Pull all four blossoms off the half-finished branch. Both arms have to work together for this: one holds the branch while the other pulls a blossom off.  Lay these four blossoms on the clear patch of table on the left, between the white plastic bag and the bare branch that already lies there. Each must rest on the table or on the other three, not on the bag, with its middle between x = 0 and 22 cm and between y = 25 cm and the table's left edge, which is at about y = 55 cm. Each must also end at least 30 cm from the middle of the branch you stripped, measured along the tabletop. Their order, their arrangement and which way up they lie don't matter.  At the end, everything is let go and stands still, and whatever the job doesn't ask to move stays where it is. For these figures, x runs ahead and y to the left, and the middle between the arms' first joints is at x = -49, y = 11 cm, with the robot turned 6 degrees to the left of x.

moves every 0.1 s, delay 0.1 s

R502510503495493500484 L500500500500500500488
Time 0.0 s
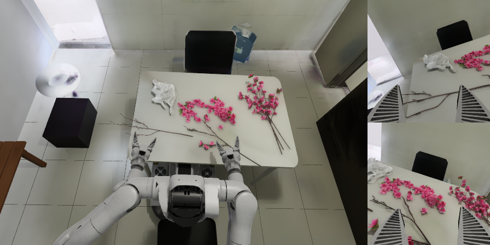C561 R574796391500535594594469511119e551763230 L449795394504534594594529485119e390735255

R505519507491487499484 L500500500500500500488
R505518512491485499476 L500500500500500500483
R504519513491484499485 L500500500500500500489e508507490
R504519513490483499477 L500500500500500500483e510509488
R505519514490483499485 L498498501500499500489
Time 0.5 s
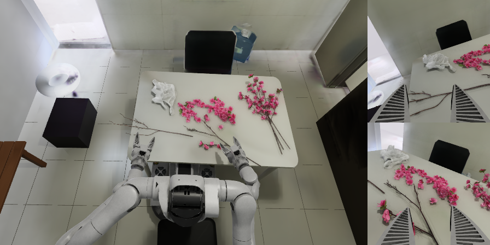C561 R577807393480550584588473538080e568780243 L449795394504534594594529485091e391736253

R506518514491484499476 L500499500500500500483
R507519513491484499485 L501500500500500500489
R507518512491485499477 L501501500500500500483e508507490
R507514511492488498485 L500501500500500500489e510508489
R506510509494490498493e541489527 L498499501500500500495
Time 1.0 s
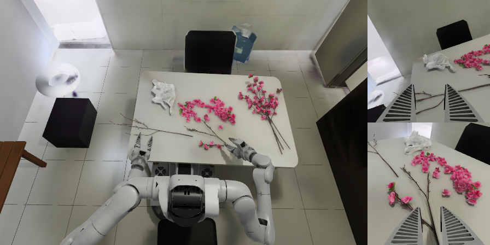C561 R579818397459564565574482565037e595788264 L449795394504534594594530485060e393738251

R502505506497494500500e529487513
R503505504498495499484 L501501499500500500488
R503507503497495499484 L501501499500500500488
R501506503497494500494 L500499500500500500495e508506492
R500504503498495500500e521487510 Le509507491
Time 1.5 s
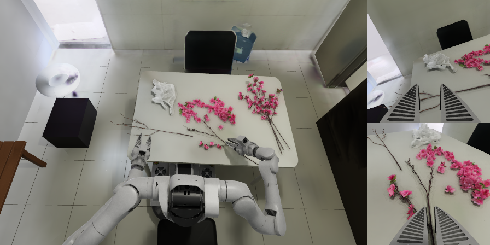C561 R581822399453569555566486574016e607784272 L449795394504534594594530485044e394739250

R500503503498496500500e521484507
R502507501497496499500
R501506501497497499500
R500503502498497500500
R499502502e512489505
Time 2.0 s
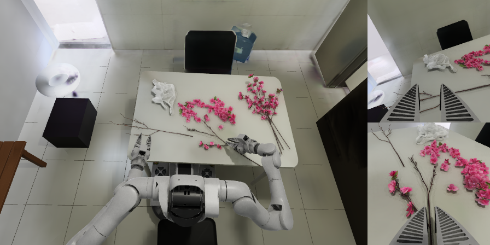C561 R582825400450571549561489578017e614779276 L448794394504534594594530485044e396740248

R499500501e510490501 Le506505494
R501502498 Le506504495
hold
hold
hold
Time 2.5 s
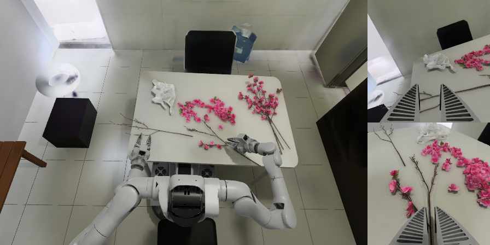C561 R581825400449571548560490579017e617777277 L449795394504534594594529485044e397741247

R498504502
R496509504
R495512504
R496511506e503498503
R497511506e503498504
R495511503
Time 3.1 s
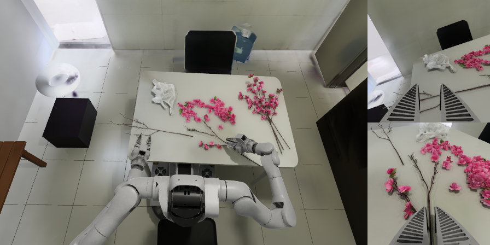C561 R580830402449571548561490579017e617777277 L449794394504534594594530485044e397741246

R497507502
R498505504
R498506504
R499506504
R500505504
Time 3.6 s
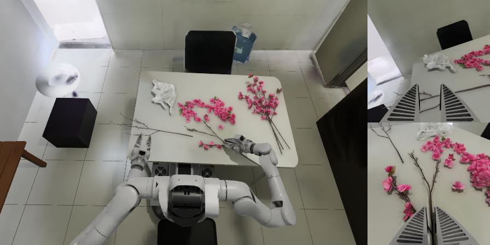C561 R578834403449571548561491579017e617777278 L449795394504534594594529485044e397741246

R500503503
R500503503
R500505503
R500504503
R500503503
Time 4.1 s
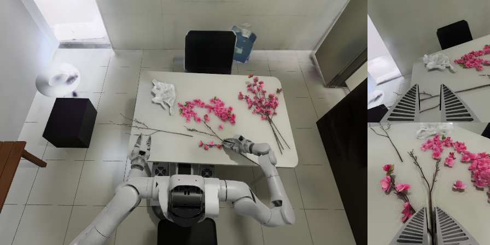C561 R577835404449571548561491579017e617778279 L449795394504534594594529485044e397741246

R500503502
R501502502500499499484
R501501501500499499484
hold
hold
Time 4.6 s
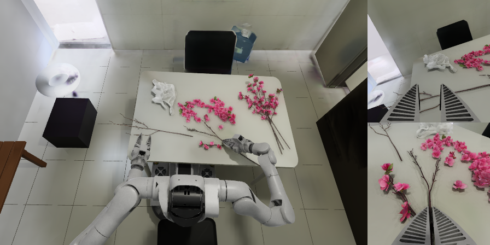C561 R577836404449571548560490579004e617778280 L449795394504534594594529485044e397741246

hold
hold
hold
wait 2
L502502501e500502501
L510505504500503498500e499508504
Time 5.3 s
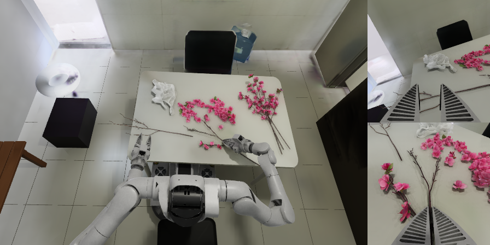C561 R577836405449571548560490579004e617778280 L449795394504534594594529485044e397742247

L519509508500506497500e499514508
L530513512499508496500e498523514
L540515515499511495500e497530520
L549516517499514494500e497533525
L556517518499516494500e497535531
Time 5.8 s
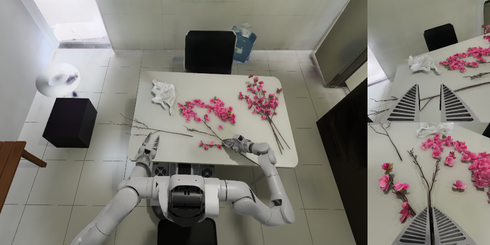C561 R577836405449571548560490579004e617778280 L465801398521535591593522470044e397752253

L562515518499519494500e497536538
L566513516499521495500e497535544
L567512514498522496500e497532550
L565511511498523497500e497528556
L560509508499523499500e497522559
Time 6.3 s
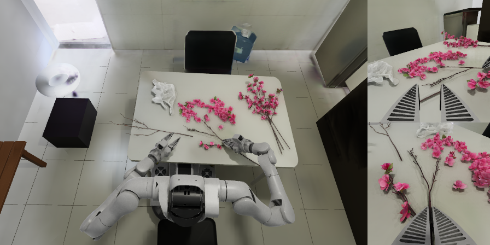C561 R577836405449571548560490579004e617778280 L500811401556536575577510437044e397768273

L554510504498524501500e497516561
L545509502497523503500e497509562
L534508502497522504500e498503560
L525508501497520505500e498497557
L515508503497518506500e498491554
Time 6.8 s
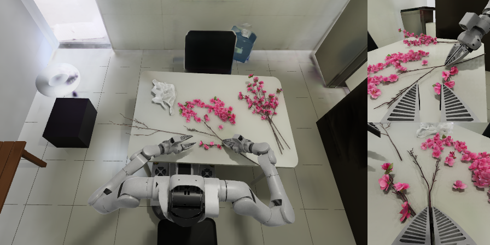C561 R577836405449571548560490579004e617778280 L526818397580543542544505410044e396774302

L506506503497516506500e497487549
L498504505497514507500e498484543
L494503505497511507500e498484537
L491500507498509506500e498484530
L491500506498507504500e498485524
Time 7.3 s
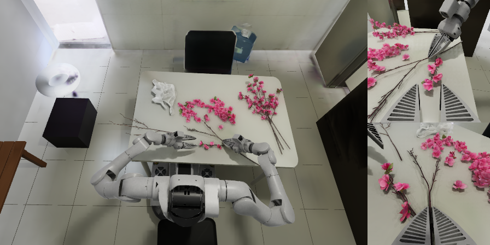C561 R577836405449571548560490579004e617778280 L528822395583554516517502402044e396769323

L491499507498504503500e499488517
L494498505499502502500e499493510
L497499503e500497504
hold
hold
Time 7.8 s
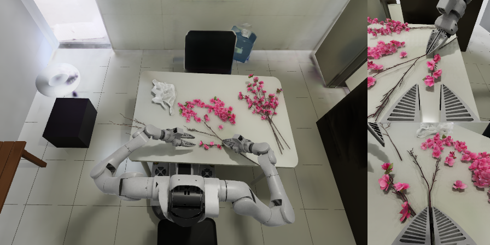C561 R577836405449571548560490579004e617778280 L526822397581557510511501401044e396765330

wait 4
L504504500
L509508501
L511510503
L512509504
L512509504
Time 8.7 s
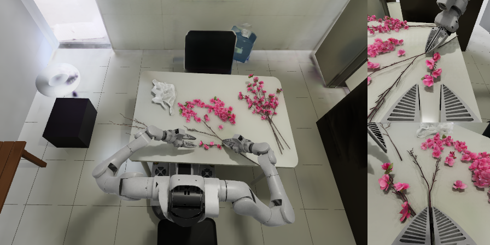C561 R577836405449571548560490579004e617778280 L529826396581558509511499401044e398767331

L512508504
L513508504
L513507505
L513507505
L513507505
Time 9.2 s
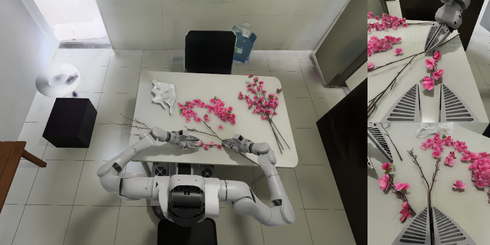C561 R577836405449571548560490579004e617778280 L535831397581558509511499401044e403771334

L510505504
L507503504
L505502503
L503500502
L502499502501500499460
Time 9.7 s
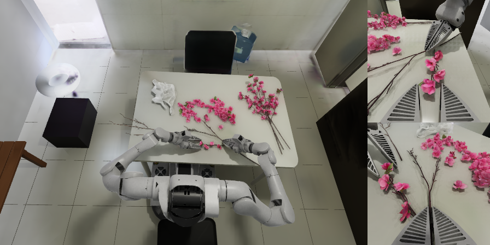C561 R577836405449571548560490579004e617778280 L538834397581558509511499401044e405773335

L501499502501500499460
L501500501501500499476
L501500501501500500487
L501499501501500500487
L500499501500500500487
